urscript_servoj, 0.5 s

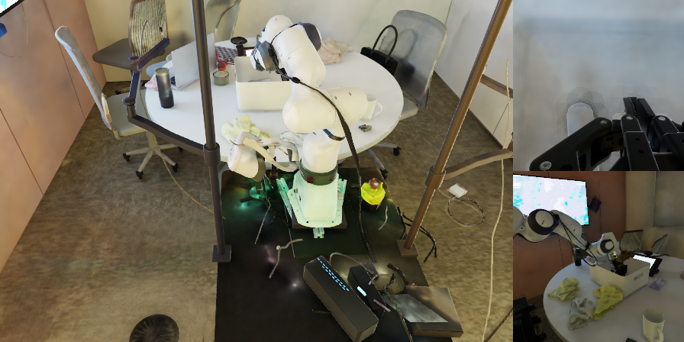R joints 21 66 -22 -64 1 134 -84, 797 36 36, 17 -31 -93, -98 -12 -14, 10. Camera -951 201 955, 76 0 -64, 0 -100 0
servoj([0.3709, 1.1449, -0.3924, -1.1115, 0.0190, 2.3371, -1.4644])
rq_move(225)

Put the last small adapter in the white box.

servoj([0.3726, 1.1917, -0.4007, -1.0757, -0.0108, 2.3154, -1.4187])
rq_move(255)
